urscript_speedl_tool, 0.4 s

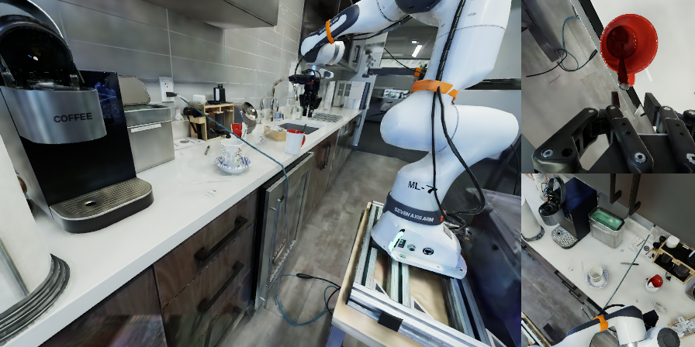R 245 138 1076, 0 100 -1, -51 1 86, 34. Camera 334, 3 41 91, 100 -7 0

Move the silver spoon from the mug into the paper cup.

speedl(in_tool([0.015, -0.007, 0.103, 0.00, 0.01, 0.02]), a=5)
rq_move(155)
